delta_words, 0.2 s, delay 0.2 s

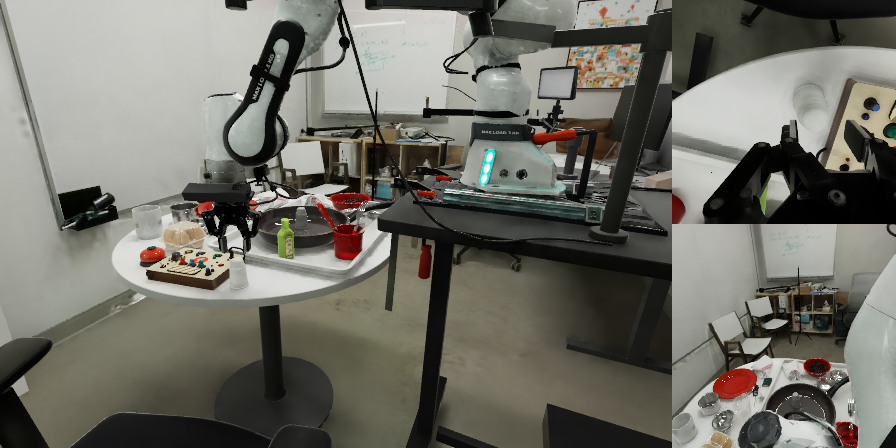R -236 334 789, 0 100 1, -99 0 11, 50. Camera 430, 0 33 95, 100 0 0

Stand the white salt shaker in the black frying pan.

R right 1 down 12 tipaway 0 close 1
